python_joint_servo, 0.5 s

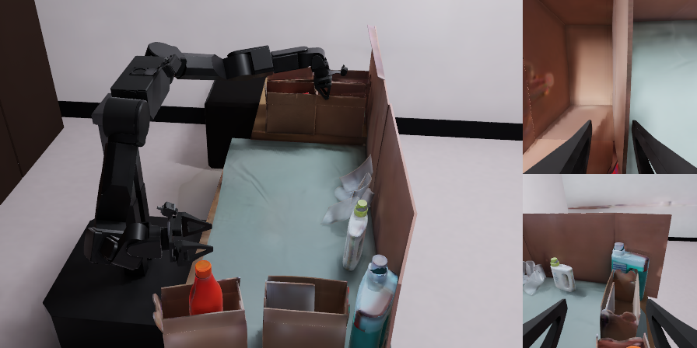R joints 3 39 -62 -89 -75 51 61, 308 -571 323, 98 21 -5, 21 -98 -2, 79. L joints 66 -43 -36 36 52 -19 -80, 597 516 189, 28 -1 -96, -4 -100 0, 40. Camera 542 -1551 1193, -9 82 -56, 99 10 0
right.servo_j([0.052, 0.686, -1.086, -1.545, -1.313, 0.890, 1.059])
right.gripper.move(0.079)
left.servo_j([1.158, -0.745, -0.631, 0.631, 0.902, -0.335, -1.400])
left.gripper.move(0.040)

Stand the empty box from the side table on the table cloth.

right.servo_j([-0.116, 0.416, -0.827, -1.993, -0.961, 0.564, 1.076])
right.gripper.move(0.080)
left.servo_j([1.169, -0.684, -0.707, 0.467, 0.898, -0.384, -1.300])
left.gripper.move(0.000)
